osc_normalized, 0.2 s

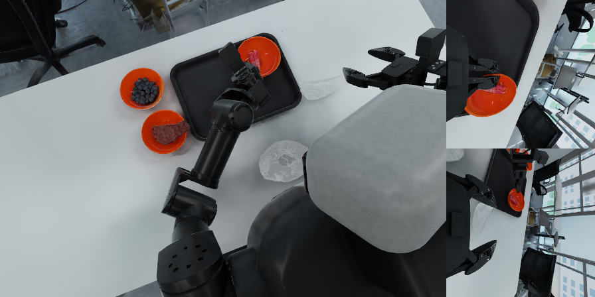R 372 -332 195, 78 21 -59, 26 -97 -1, 92. L 530 -46 57, 68 -14 -72, 17 -92 34, 4. Camera 130 157 884, 17 -6 -98, -34 -94 -1

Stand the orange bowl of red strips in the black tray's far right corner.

[0.000, 0.000, 0.000, 0.000, 0.000, 0.000, -1.00, 0.002, 0.000, -0.023, 0.000, 0.000, 0.000, 1.00]
